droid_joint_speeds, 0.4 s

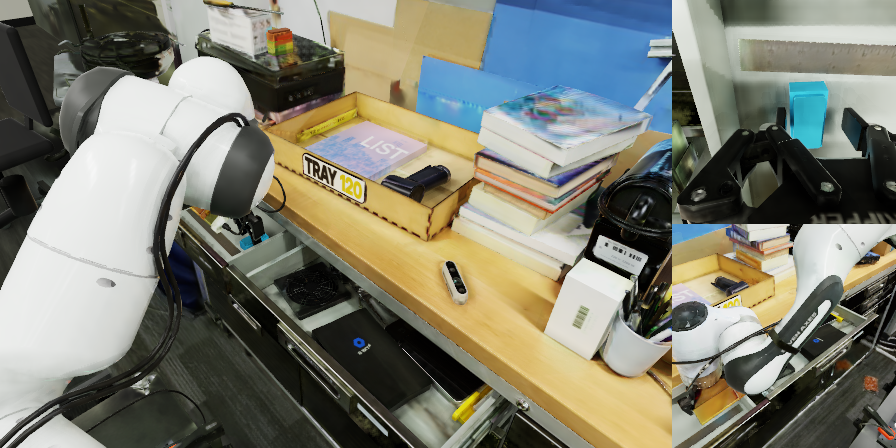R joints 19 45 29 -96 -44 137 71, 514 483 -128, 17 0 -98, 0 100 0, 52. Camera 85 -325 573, 53 60 -60, 75 -66 0

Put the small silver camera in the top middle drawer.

[-0.37, -0.57, 0.33, -0.38, 0.32, -0.16, -0.36, 0.31]
